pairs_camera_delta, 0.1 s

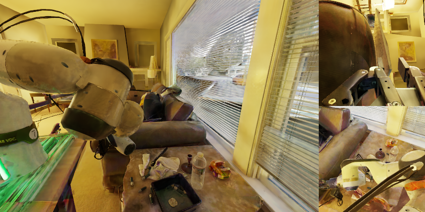R -374 170 920, -65 -16 74, 2 -98 -20, 29. Camera 579, 2 -96 -27

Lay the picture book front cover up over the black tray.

position x=-2 y=+0 z=-2 rotation rx=+0.0 ry=-0.5 rz=-0.1 grip=-6
